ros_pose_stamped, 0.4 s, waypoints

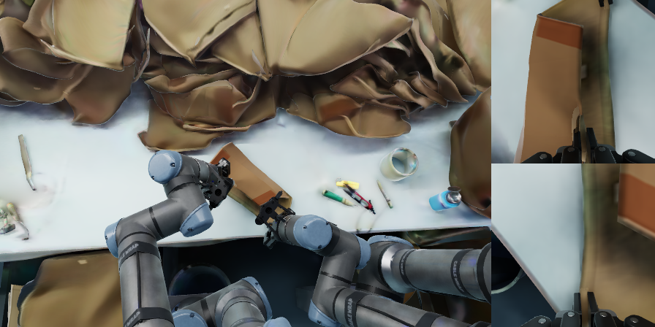R 262 -13 20, 17 20 -97, 76 -65 0, 9. L 396 120 88, 9 -42 -90, -71 61 -35, 9. Camera 140 108 1096, 29 -5 -95, -6 -100 3
right_pose: {position: {x: 0.2621, y: -0.0134, z: 0.0200}, orientation: {x: -0.901, y: -0.414, z: -0.118, w: 0.056}}
right_gripper: {position: 0.0092}
left_pose: {position: {x: 0.3963, y: 0.1202, z: 0.0880}, orientation: {x: 0.388, y: -0.895, z: 0.216, w: 0.042}}
left_gripper: {position: 0.0092}

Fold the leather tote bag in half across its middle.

right_pose: {position: {x: 0.2621, y: -0.0135, z: 0.0200}, orientation: {x: -0.901, y: -0.414, z: -0.119, w: 0.056}}
right_gripper: {position: 0.0002}
left_pose: {position: {x: 0.3867, y: 0.1284, z: 0.0641}, orientation: {x: 0.386, y: -0.893, z: 0.228, w: 0.039}}
left_gripper: {position: 0.0002}
